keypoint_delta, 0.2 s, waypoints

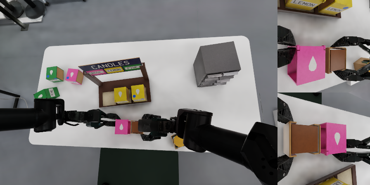R -113 842 32, -64 77 2, 4 0 100, 62. L -232 843 68, 67 75 -2, -3 -1 -100, 3. Camera 861, -15 96 24, 99 15 0

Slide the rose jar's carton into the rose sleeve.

R497497500504504507504505493 L500500500500499505499499496
